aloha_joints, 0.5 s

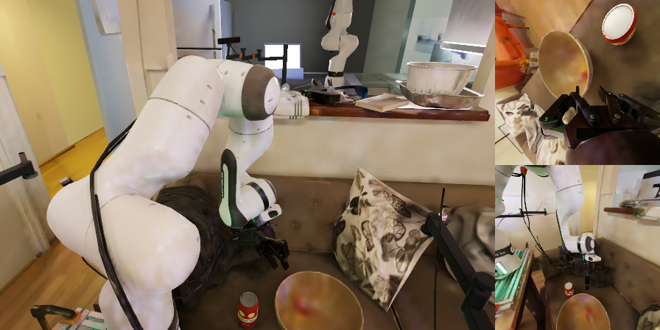R joints -17 47 2 -119 -66 142 74, 447 -202 330, -20 -50 -84, 40 75 -54, 49. Camera -282 -255 1072, 87 20 -44, 23 -97 0
[-0.295, 0.823, 0.033, -2.073, -1.154, 2.486, 1.285, 0.56]

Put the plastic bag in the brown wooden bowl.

[-0.240, 0.451, 0.118, -2.240, -1.206, 2.445, 0.991, 0.64]
